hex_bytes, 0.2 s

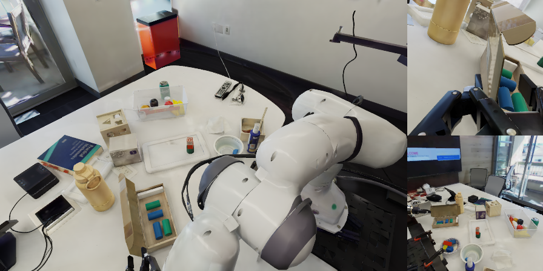R -219 791 218, -32 20 93, 83 -41 38, 50. Camera 904, 0 72 70, 100 0 0

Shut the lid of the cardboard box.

7FD7FE8188098078067B5
